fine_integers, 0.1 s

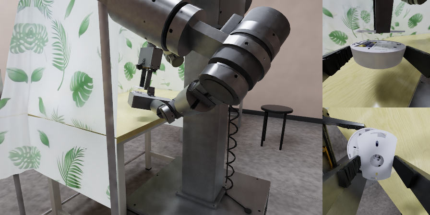R 203 76 145, 12 17 -98, 83 -55 1, 58. L 179 112 104, 78 -63 0, -62 -76 -22, 93. Camera -369 835 278, 52 -82 -24, -84 -54 0
20305,7630,14497,-26758,-14331,-2894,5809,17941,11244,10397,18176,-8864,19642,9322

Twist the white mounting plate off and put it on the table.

21219,6616,14482,-26775,-14302,-2903,5414,17941,11245,10396,18170,-8850,19632,7929
